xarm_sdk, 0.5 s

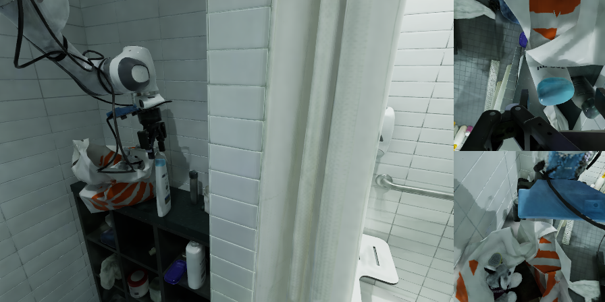R 598 -39 236, 2 -9 -100, 100 2 2, 69. Camera -66 -422 502, 93 19 -33, 20 -98 1
arm.set_servo_cartesian([598.1, -39.0, 236.4, 179.0, 5.0, 91.0])
arm.set_gripper_position(702)

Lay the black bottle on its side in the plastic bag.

arm.set_servo_cartesian([613.0, -73.8, 264.0, 175.2, 14.4, 112.0])
arm.set_gripper_position(694)
